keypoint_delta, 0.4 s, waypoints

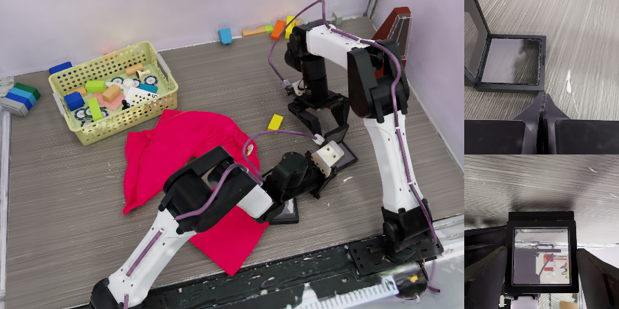R 246 889 631, 22 89 -41, 86 2 50, 68. L 250 925 534, 83 22 51, 52 0 -85, 0. Camera 943, 0 84 53, 100 0 0

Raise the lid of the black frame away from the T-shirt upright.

R504501500521499501501495496 L487491498497506502497505501
